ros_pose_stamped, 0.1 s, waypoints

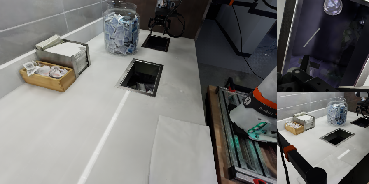R 536 -488 72, 2 -1 -100, 94 34 2, 88. Camera 380 499 396, 17 -72 -67, -94 -32 10
pose: {position: {x: 0.5361, y: -0.4876, z: 0.0724}, orientation: {x: 0.576, y: 0.818, z: 0.002, w: 0.014}}
gripper: {position: 0.0884}

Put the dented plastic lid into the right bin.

pose: {position: {x: 0.5009, y: -0.4582, z: 0.1323}, orientation: {x: 0.575, y: 0.818, z: -0.001, w: -0.001}}
gripper: {position: 0.0882}
